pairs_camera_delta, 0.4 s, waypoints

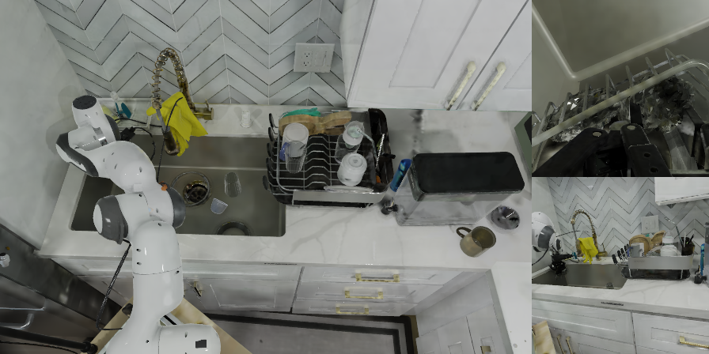R -613 -57 1467, -18 50 85, -43 74 -52, 30. Camera 1178, 0 -51 -86

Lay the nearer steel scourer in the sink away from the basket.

position x=+3 y=+1 z=+2 rotation rx=+0.3 ry=+0.3 rz=+0.6 grip=-30
